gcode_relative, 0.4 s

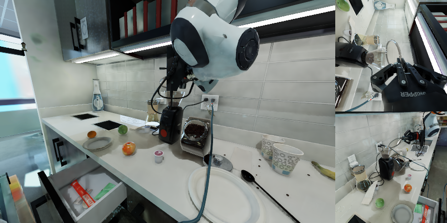R 578 -172 416, 66 75 -3, 2 3 100, 9. Camera 91 -410 355, 85 48 -21, 50 -86 4

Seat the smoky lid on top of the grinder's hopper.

G91 G1 X12.8 Y-18.9 Z1.2 A0.3 B-0.4 C-0.3 S0.0
